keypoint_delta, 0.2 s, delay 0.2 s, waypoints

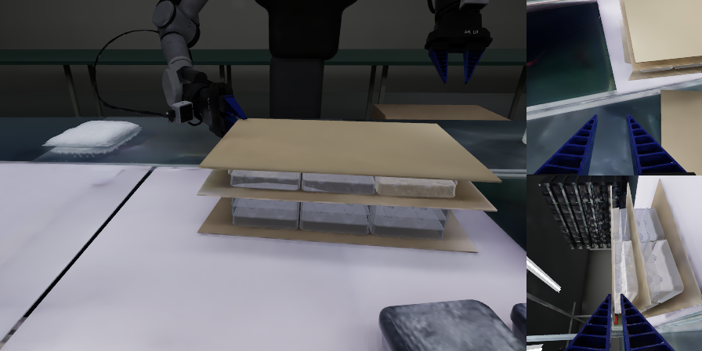R -44 187 664, 48 0 -87, 0 100 0, 14. L 408 114 727, -16 73 -66, -97 0 24, 39. Camera 298, 0 42 91, 100 1 0

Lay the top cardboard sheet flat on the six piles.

R488495524498498499498507500 L500500500496500501505500499
